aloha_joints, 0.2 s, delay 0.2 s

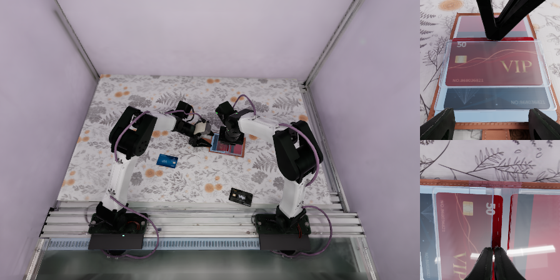R joints 32 111 74 -42 6 39, 345 -114 37, 21 1 -98, -14 -99 -4, 4. L joints -26 135 82 -10 58 59, 365 -33 15, -16 -87 -47, -98 18 0, 58. Camera -110 4 850, 49 -4 -87, 0 -100 4
[-0.462, 2.349, 1.433, -0.183, 1.016, 1.034, 0.62, 0.561, 1.946, 1.292, -0.725, 0.103, 0.679, 0.05]

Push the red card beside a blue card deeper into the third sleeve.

[-0.462, 2.354, 1.431, -0.188, 1.011, 1.032, 0.62, 0.559, 1.949, 1.257, -0.696, 0.165, 0.684, 0.00]
